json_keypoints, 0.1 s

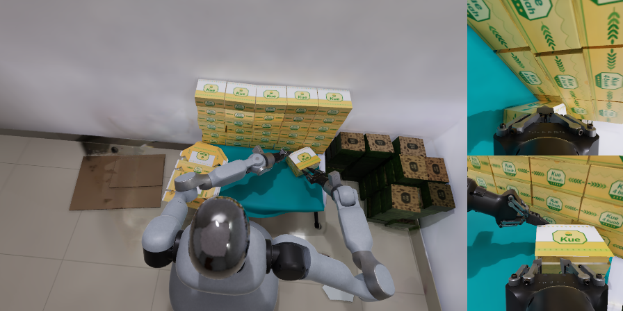R 501 -390 87, 68 41 -60, 51 -86 0, 31. L 612 -317 69, 54 -70 -46, 27 -37 89, 0. Camera -105 -27 1303, 47 2 -88, 9 -100 2
{"right": {"points": [419.1, -439.4, 159.1, 488.0, -368.1, 86.8, 514.2, -411.9, 86.6]}, "left": {"points": [547.0, -232.3, 124.1, 614.5, -320.4, 77.4, 609.0, -313.0, 59.7]}}

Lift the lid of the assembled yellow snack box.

{"right": {"points": [423.3, -435.2, 178.7, 492.5, -364.1, 106.8, 518.2, -406.8, 106.6]}, "left": {"points": [546.5, -232.6, 122.7, 613.7, -320.6, 75.5, 608.2, -313.1, 57.8]}}
